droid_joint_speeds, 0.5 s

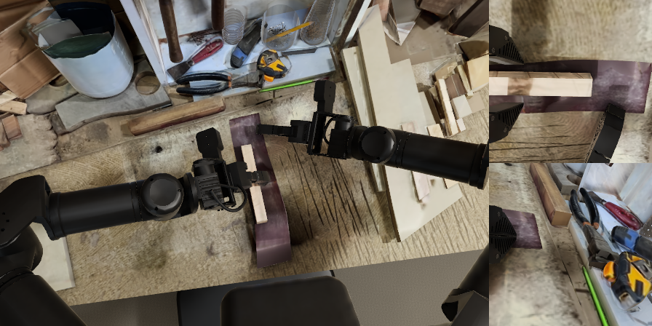R joints -81 -53 113 -103 -140 3 -6, 503 -59 16, 39 67 -63, 5 -70 -71, 0. L joints 96 136 75 -125 157 -3 56, 355 -13 37, 9 -35 -93, 8 -93 36, 51. Camera 153 32 993, 26 -3 -96, -13 -99 0

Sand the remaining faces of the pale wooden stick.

[0.00, 0.00, 0.00, 0.00, 0.00, 0.00, 0.00, 1.00, -0.13, 0.59, -0.04, 0.31, 0.22, -0.18, 0.67, 0.56]
